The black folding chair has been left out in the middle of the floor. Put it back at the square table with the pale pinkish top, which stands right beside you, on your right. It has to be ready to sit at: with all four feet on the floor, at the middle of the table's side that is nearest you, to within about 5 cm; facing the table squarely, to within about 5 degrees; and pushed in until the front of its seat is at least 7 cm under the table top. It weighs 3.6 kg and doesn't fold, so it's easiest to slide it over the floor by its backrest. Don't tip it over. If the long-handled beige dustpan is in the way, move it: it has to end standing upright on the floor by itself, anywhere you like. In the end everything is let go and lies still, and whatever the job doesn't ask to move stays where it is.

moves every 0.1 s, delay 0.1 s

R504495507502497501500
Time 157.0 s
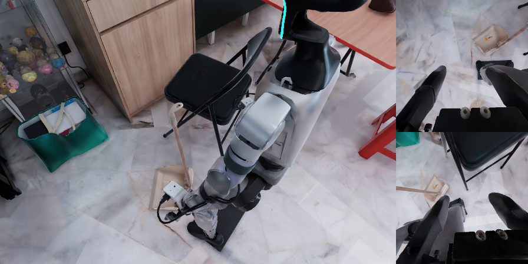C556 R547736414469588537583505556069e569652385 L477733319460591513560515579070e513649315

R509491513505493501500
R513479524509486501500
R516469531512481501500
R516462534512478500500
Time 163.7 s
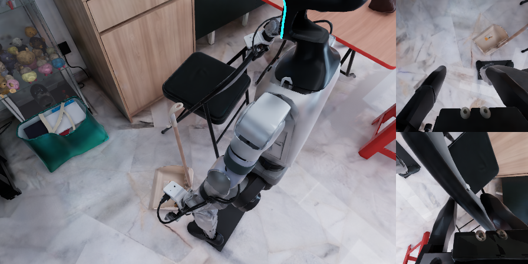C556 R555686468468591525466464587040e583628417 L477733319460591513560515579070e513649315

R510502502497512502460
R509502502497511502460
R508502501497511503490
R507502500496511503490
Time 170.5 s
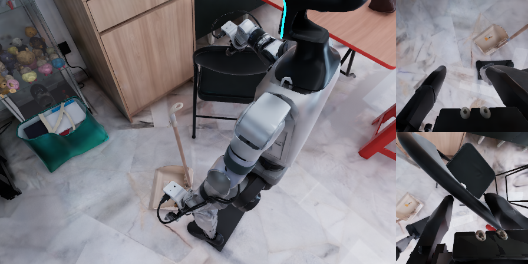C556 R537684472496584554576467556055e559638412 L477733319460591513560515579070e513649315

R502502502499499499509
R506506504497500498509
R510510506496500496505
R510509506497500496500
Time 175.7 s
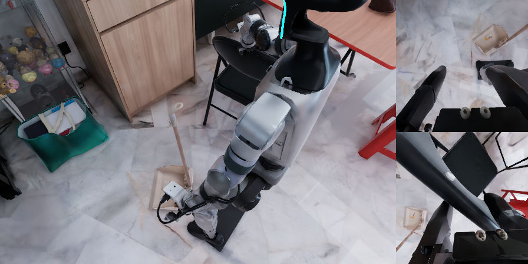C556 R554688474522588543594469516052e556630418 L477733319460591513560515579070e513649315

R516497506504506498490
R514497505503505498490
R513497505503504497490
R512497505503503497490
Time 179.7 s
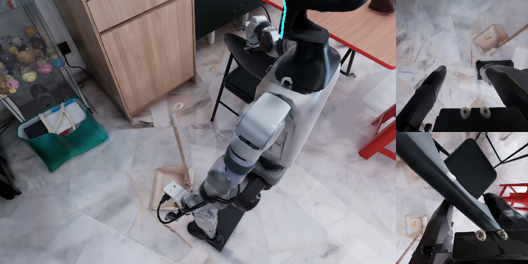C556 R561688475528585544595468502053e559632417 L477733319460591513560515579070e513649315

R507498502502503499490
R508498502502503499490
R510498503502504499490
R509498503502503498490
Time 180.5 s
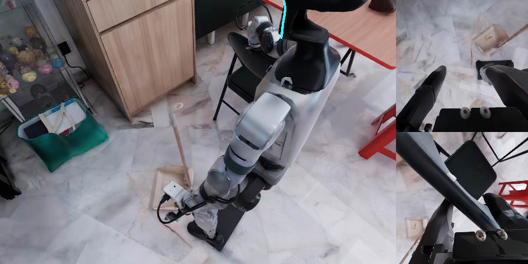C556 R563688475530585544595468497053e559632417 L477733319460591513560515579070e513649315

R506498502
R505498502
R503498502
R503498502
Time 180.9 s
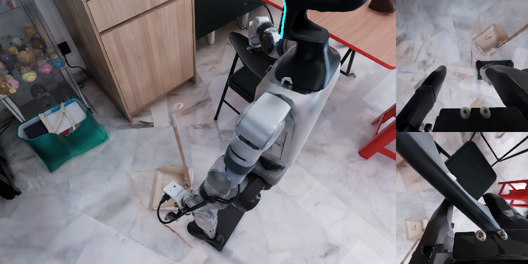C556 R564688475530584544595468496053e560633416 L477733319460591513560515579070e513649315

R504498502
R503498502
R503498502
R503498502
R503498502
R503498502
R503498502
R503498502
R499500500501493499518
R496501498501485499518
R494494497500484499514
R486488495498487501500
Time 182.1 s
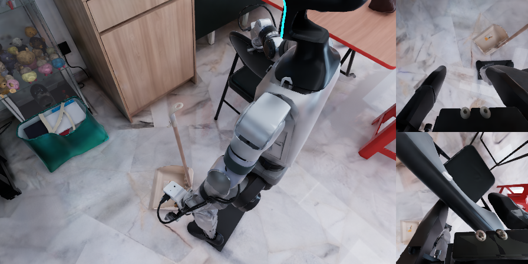C556 R567688475529582548594466502069e562636414 L477733319460591513560515579070e513649315

R483485493498490502500
R483485493498491503500
R482486492497491504500
R483490492496492504500
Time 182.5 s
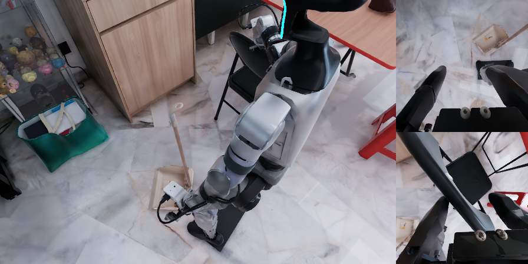C556 R567682475527581552592463509069e565639412 L477733319460591513560515579070e513649315

R482491491496491504500
R482490491496491504500
R482488492496490504500
R482488492496489504500
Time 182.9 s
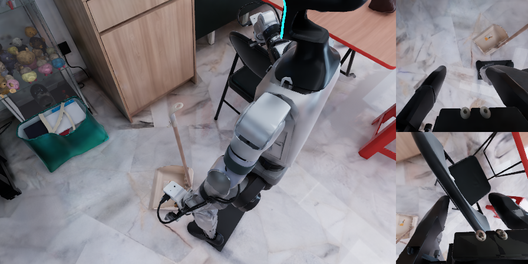C556 R565677474524581554591462516069e566639412 L477733319460591513560515579070e513649315

R483489491496489504500
R482490492495488504500
R481490493495487504500
R480490494495486504500
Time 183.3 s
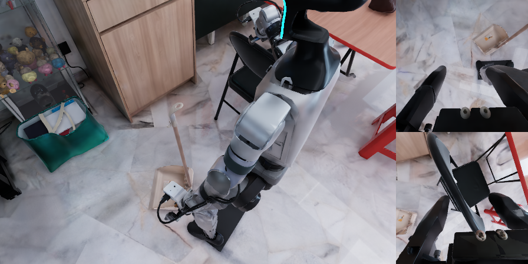C556 R563671473518581556589462525069e569638413 L477733319460591513560515579070e513649315

R482496493495489504500
R484500493495492504500
R486503494494493504500
R488502496495493504500
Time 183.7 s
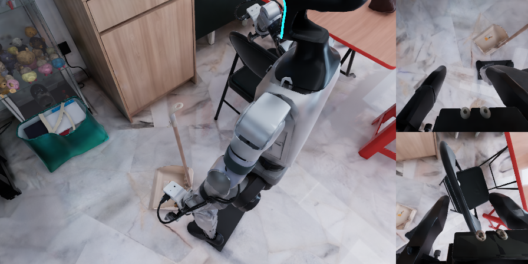C556 R561668474512581558586462535069e572636414 L477733319460591513560515579070e513649315

R488504497495492504500
R488505497495493504500
R488503497495493503500
R489504496494494503500
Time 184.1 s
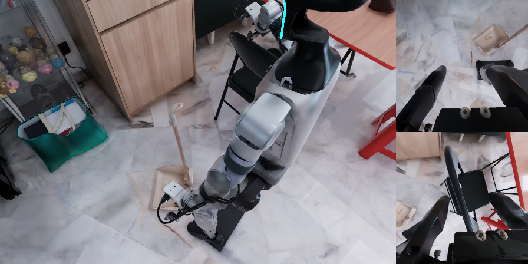C556 R559667475507581559583462541069e574635415 L477733319460591513560515579070e513649315

R490505495494496504500
R492506494494498504500
R492505493495499504500
R493505494495499504500
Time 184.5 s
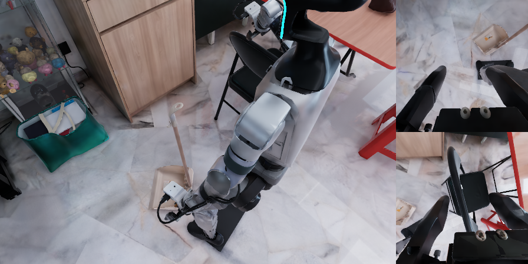C556 R559667476506581558582463544069e575634416 L477733319460591513560515579070e513649315

R493504494495499504500
R494504495496499503500
R497502497
R498501498
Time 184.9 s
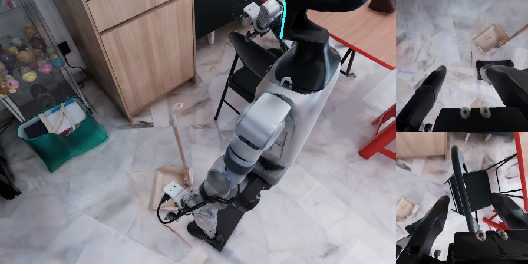C556 R557668474503583555582466546069e574634416 L477733319460591513560515579070e513649315

R499501499
hold
hold
hold
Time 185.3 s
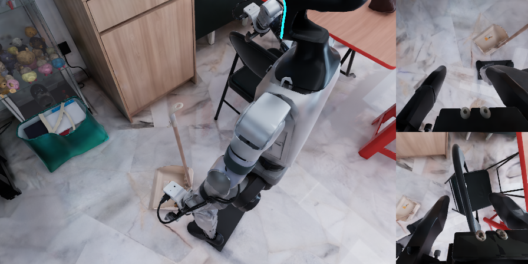C556 R557668474503584555582467546069e574634416 L477733319460591513560515579070e513649315

hold
hold
hold
hold
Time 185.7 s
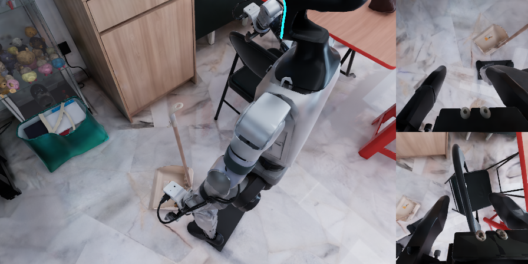C556 R557668474503584555582467546069e574634416 L477733319460591513560515579070e513649315

hold
hold
hold
hold
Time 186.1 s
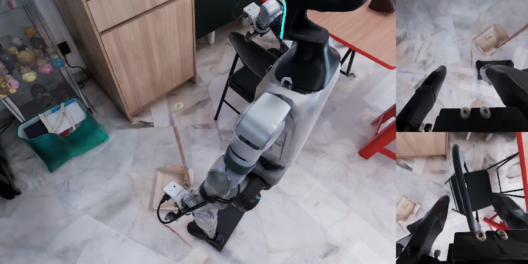C556 R557668474503584555582467546069e574634416 L477733319460591513560515579070e513649315

hold
hold
hold
hold
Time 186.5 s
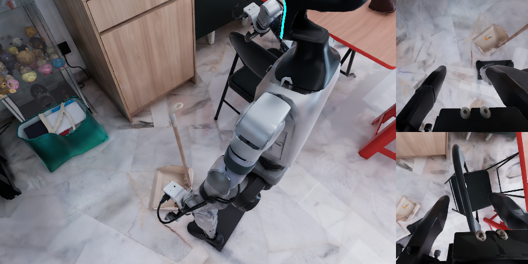C556 R557668474503584555582467546069e574634416 L477733319460591513560515579070e513649315

done
